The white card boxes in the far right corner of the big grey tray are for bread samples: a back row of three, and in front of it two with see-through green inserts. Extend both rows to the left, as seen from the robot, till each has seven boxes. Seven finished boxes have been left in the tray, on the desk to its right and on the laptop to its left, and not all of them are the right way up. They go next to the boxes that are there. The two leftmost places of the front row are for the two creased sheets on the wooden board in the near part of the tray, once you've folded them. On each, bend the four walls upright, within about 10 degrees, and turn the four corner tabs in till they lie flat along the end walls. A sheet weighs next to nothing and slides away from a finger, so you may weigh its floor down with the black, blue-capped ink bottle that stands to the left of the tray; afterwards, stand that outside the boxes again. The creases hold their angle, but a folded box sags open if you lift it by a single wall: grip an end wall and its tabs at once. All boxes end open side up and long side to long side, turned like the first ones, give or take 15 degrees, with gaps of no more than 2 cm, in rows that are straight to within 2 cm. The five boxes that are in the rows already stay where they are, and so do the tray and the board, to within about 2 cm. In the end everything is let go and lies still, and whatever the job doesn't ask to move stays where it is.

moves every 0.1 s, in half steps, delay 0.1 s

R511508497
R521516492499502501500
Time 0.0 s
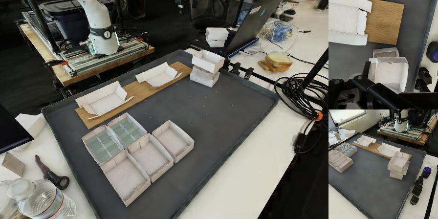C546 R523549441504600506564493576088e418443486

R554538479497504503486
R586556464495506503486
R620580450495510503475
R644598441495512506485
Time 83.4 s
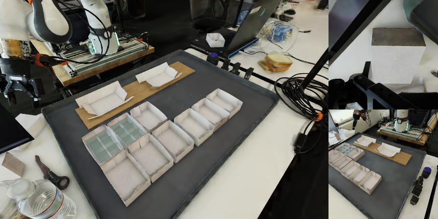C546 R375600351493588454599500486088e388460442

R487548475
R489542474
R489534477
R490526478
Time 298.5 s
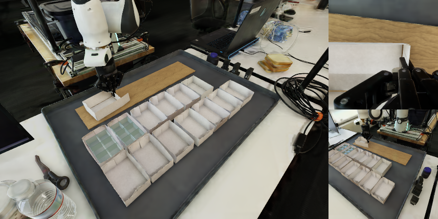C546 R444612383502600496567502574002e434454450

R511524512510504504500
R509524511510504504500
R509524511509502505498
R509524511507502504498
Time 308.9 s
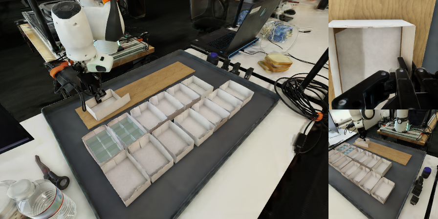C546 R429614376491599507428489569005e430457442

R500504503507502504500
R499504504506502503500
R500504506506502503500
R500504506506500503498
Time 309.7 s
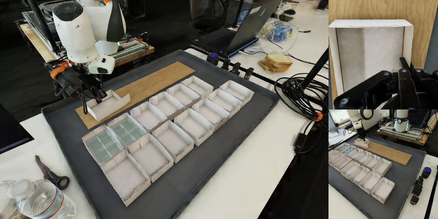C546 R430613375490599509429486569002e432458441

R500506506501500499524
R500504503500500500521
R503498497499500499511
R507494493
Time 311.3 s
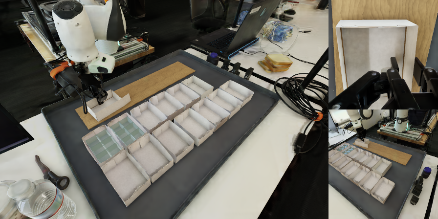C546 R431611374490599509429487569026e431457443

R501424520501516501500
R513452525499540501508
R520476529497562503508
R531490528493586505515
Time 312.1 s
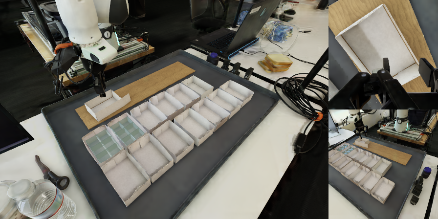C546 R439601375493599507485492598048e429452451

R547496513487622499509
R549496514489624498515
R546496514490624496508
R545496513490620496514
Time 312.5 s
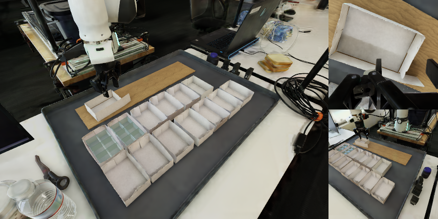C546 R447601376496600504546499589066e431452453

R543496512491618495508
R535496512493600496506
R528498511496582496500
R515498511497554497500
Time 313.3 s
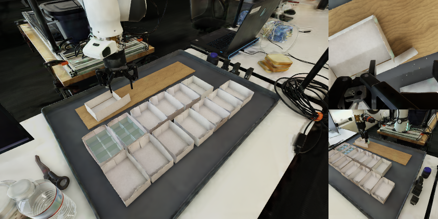C546 R456600377500600500594501534077e434452455

R495500506
R496500507
R499500504
R502498504
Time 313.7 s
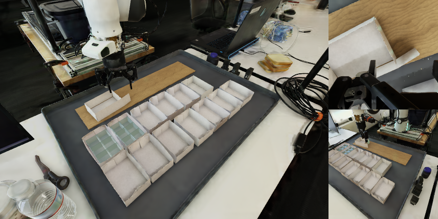C546 R455600377499600500595501532077e434452455

hold
hold
hold
hold
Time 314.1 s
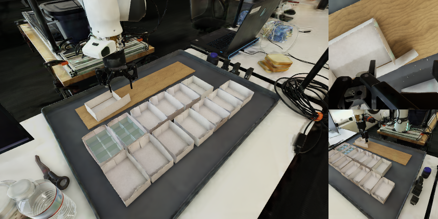C546 R455600377499600500595501532077e434451456

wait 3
R499516501
R499530501
R501556501500498500500
R501578501
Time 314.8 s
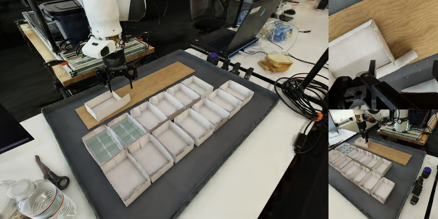C546 R456601378501600500595499531077e435452455

R497590497500494503500
R494594495502494504500
R494578492502494504500
R496562486502494504500
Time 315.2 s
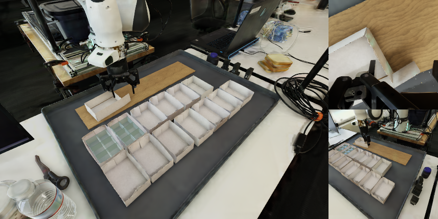C546 R456610380501600499595499531077e440455451

R502538483
R503520481
R503510484500492500486
R501506487501486499486
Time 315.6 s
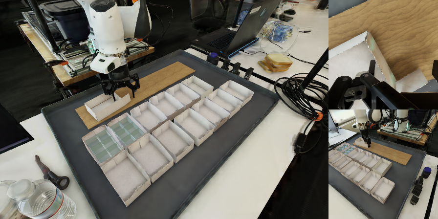C546 R456614380500600500595501532075e442458448

R491504489501466499472
R482504490501446499482
R479502487501436499466
R478500486500434500476
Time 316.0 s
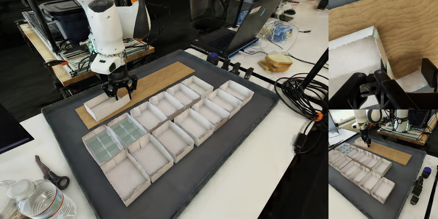C546 R454615379500600499588500547046e442458447

R482500487501444501469
R488500489500454500479
R495500493501468499473
R500502494501480499479
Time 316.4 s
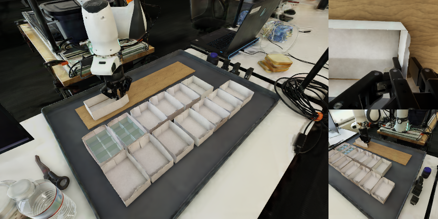C546 R451614378500600499574501567015e439458446

R501502496503488500490
R501502496503490500500
R503502497503492500500
R501502496503494500500
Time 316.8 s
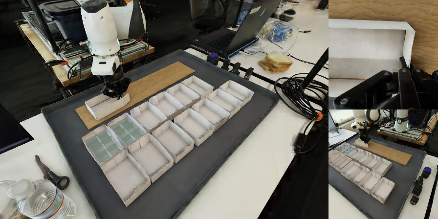C546 R451614378500600499571501571002e438458445

R501502496
hold
hold
hold
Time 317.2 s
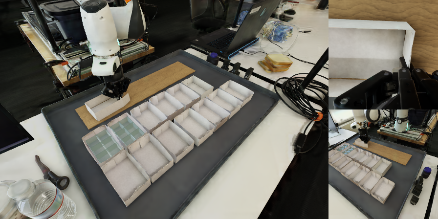C546 R451614377500600499569501572002e438458445

R500504503501500501514
R500504503500500500512
R500504503500500500510
R499504501
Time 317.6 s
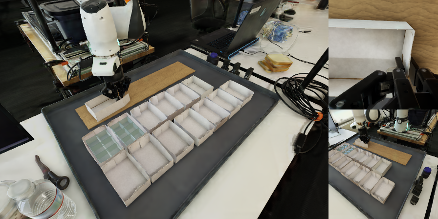C546 R451614377500600500569500572014e438458445

hold
hold
hold
hold
hold
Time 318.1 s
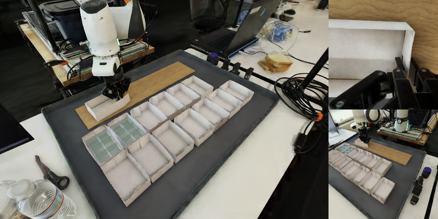C546 R451614377500600500569500572014e438458445

hold
R495492506
R488482513
R482478517
R481474518
R485474516499500499486
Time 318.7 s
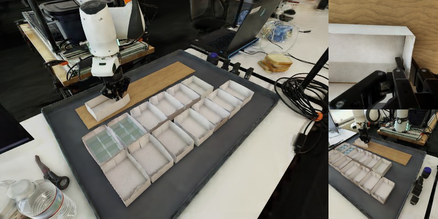C546 R450615378500600501569500572014e438458445

R491476513499500499486
R496478510499498499489
R498482509
R496482507
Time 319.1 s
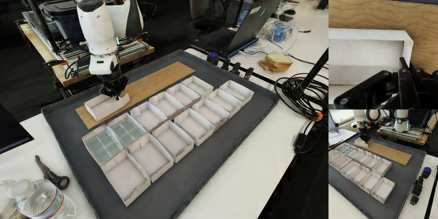C546 R449614379500600501569500572002e436457446

R496484507
R496484507
R499488507
R500492506
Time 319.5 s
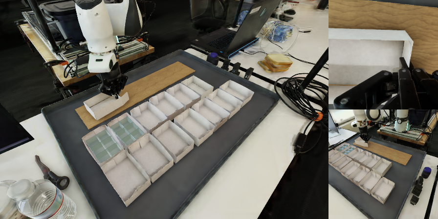C546 R448612379500600500569500572002e435456447

R503498503
R503488500
R501476499
R501466499
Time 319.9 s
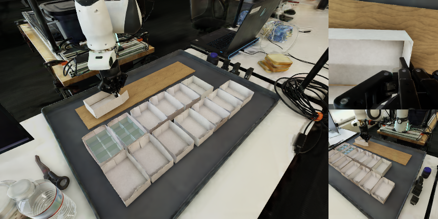C546 R448611380500600500568500573002e434455449

R503460500
R503470503
R503482503
R501494501
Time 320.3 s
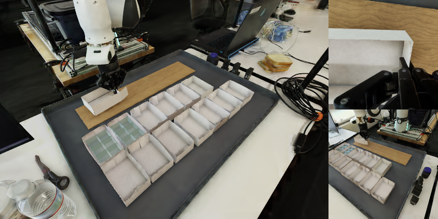C546 R448606380500600500567500574002e432452452

hold
hold
hold
hold
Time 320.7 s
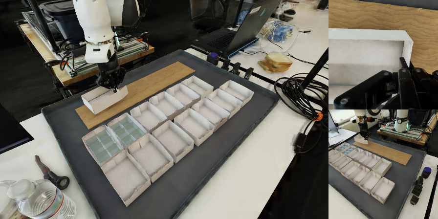C546 R448605380501600500568500573002e431452453

hold
R501502496
R501502496
R501502496
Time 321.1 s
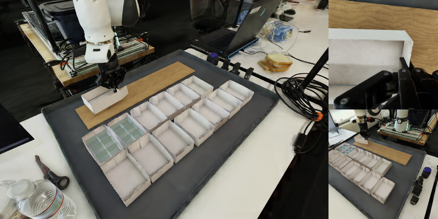C546 R449605380501600500569500573002e431452453

R501502496
R501502496
R500502497
R500502497
R500504497
R499504499
R499504499
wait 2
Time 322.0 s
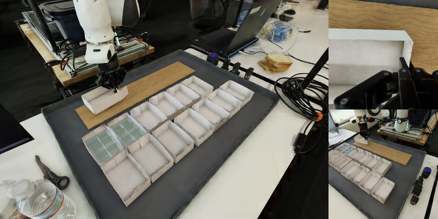C546 R449605380500600500569500573002e432452453

hold
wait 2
R501486501
R506472503
R528456514500488500498
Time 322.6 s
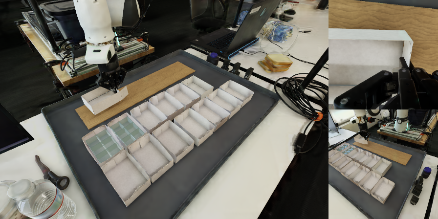C546 R448605379500600500569500573002e432452453

R553442528500478500498
R596448551500460497498
R627460568501448496498
R650474584501436496498
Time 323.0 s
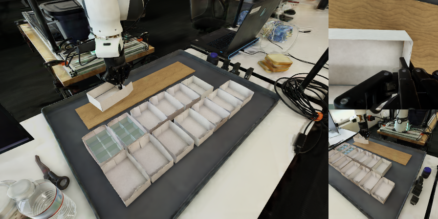C546 R457600382498600500559501581002e431450456

R659486592503428497498
R659490592501424499498
R658490585501422499498
R656492578501420499498
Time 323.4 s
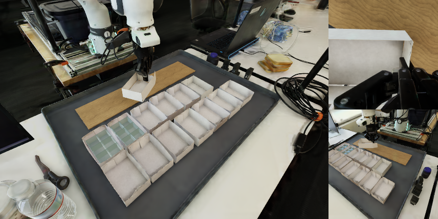C546 R482599395499600500528500596002e435450461

R657496574500420500498
R658502569500422500498
R661506569501422501498
R664508569501420501498
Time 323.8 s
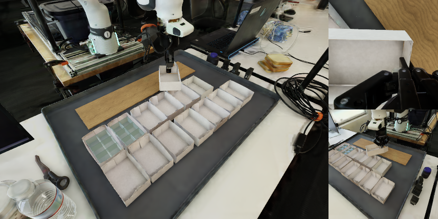C546 R506597408500600500489501599002e441451463

R665508567501420501498
R658508564501424501498
R651508560501430501498
R618518542501444501498
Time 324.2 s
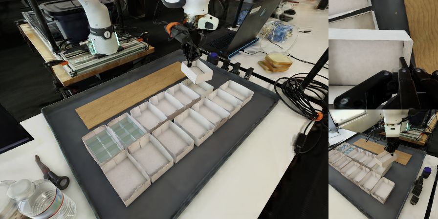C546 R530597420500600500452500588002e451456463

R591528528501456501498
R550552510501472501498
R524572497501482501498
R508582494501490499498
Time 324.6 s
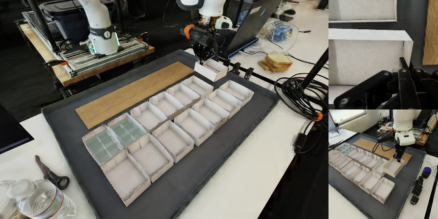C546 R543601425499600500436499577002e459461461

R508586491500492497498
R509566490500494494498
R511544491500496494498
R514520491500496494498
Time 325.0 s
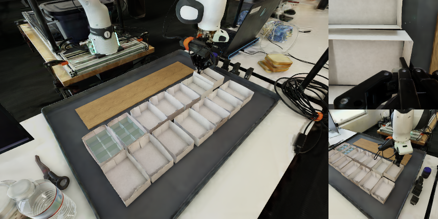C546 R542613425497600501434497575002e464467458

R514504491498496493498
R512498492498496493498
R511498494498496493498
R510498495500496494498
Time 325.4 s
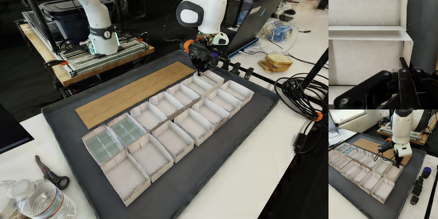C546 R542614425497600501434498575002e466468458

R510500495500496494498
R505500497500496494498
hold
hold
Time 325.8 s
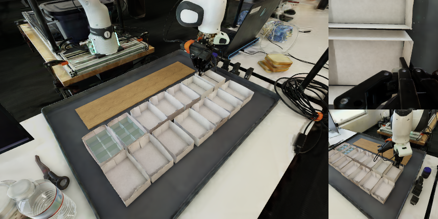C546 R544614424499600500433500574002e466469457

R497502506
R497502506
R497500506
R499498504
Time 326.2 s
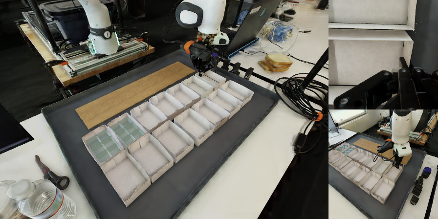C546 R544614423500600500433500574002e466469457

hold
hold
hold
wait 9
R499498501500500500528
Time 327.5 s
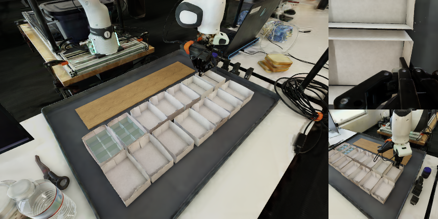C546 R544614424500600500433500574002e465469457

R499498501500500500528
R497500500500500500525
R497500500500500500515
R497500500500500500505
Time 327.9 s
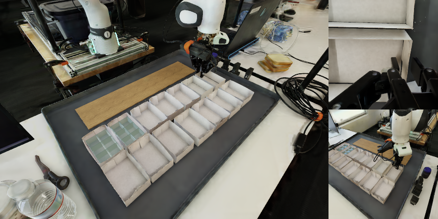C546 R544614424500600500433500574027e465468457

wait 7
R500486500
R500472500
R497440503
R493414507
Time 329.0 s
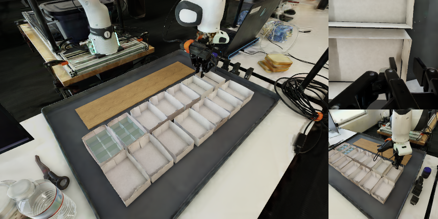C546 R544612424501600500433501574030e464467458

R476398524502500504512
R461392540503500505512
R440384564502500507529
R422376581502500507520
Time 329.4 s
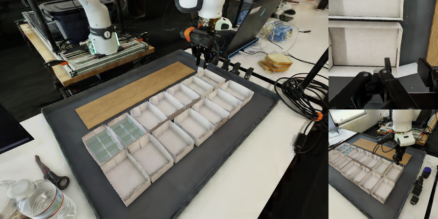C546 R543599425502600500433502574042e457460462

R421386582500500506539
R423396576500502506529
R442428556499504504525
R459454536502506504515
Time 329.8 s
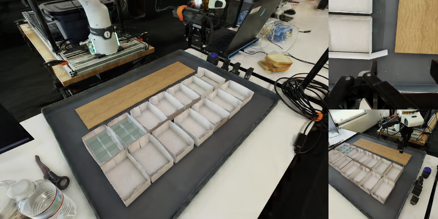C546 R534583435502600500431501573077e443451470

R476478521502506504506
R486492512502504504500
R493498507500504506500
R497498506500504506500
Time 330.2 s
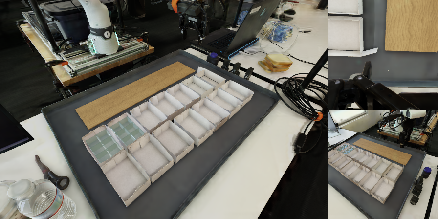C546 R530579438502600500432501573088e437448473

R500498506500504506500
R500496506
R502496504
R504494501
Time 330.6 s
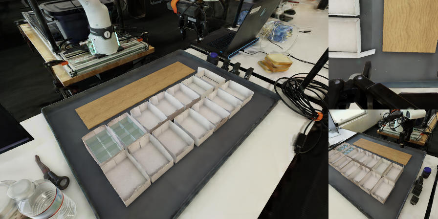C546 R530580439501600500432500574088e437448473

R505494497
R504496496
R501500493
R500502494
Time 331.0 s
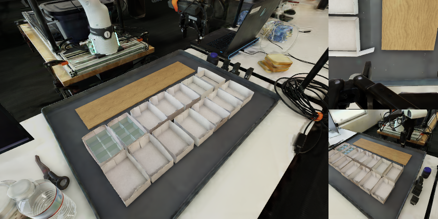C546 R530579440500600501433499574088e437448473

R498504496
R500504497
R500504500
R501504501
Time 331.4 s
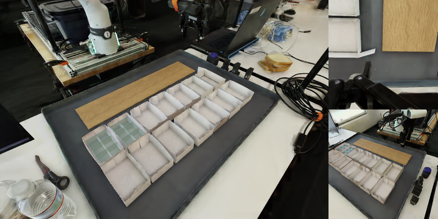C546 R530579439499600500433500574088e437448473

R501504501
R500504500
R500504500
R501504499
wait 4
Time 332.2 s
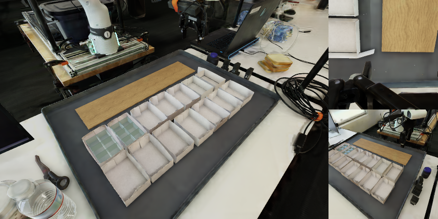C546 R530579439499600500433499574088e438448473

hold
R511510494500506497500
R515522489500514497500
R535556475500534497500
R555584463500552497500
R571608454499562499491
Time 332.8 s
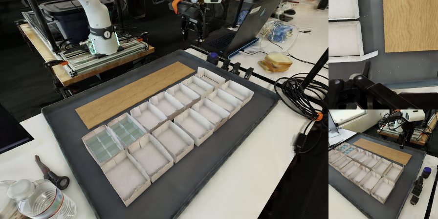C546 R532582438499600500441500581088e441450471

R578620449500566500491
R569600459500554500490
R558576469500540497500
R540542482498524496500
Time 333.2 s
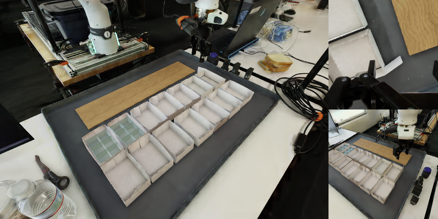C546 R540597431498600500468499595077e454457465

R526514491498512496500
R517500499498506496500
R511494499
R507496501
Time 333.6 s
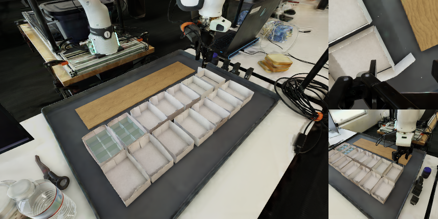C546 R543601429499600500475500597075e459461463

R504498501
hold
hold
hold
